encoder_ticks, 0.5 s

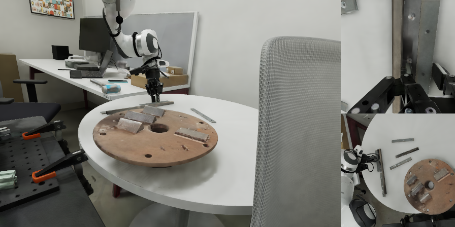R joints 25 62 7 -67 -24 120 38, 660 310 17, 2 -26 -96, -7 96 -27, 31. Camera 150 -499 298, 57 75 -34, 81 -58 9
2329,2752,2126,1291,1772,3412,2480,31

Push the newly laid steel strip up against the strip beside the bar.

2333,2738,2125,1281,1771,3401,2483,31
